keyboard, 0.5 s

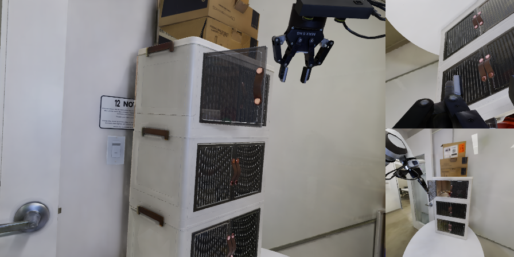R 237 -121 636, 1 90 44, -100 2 -2, 46. Camera 582, 0 3 100, 100 -6 0

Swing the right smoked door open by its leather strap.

> d8 f6 w117 i3 q23 j1 x1
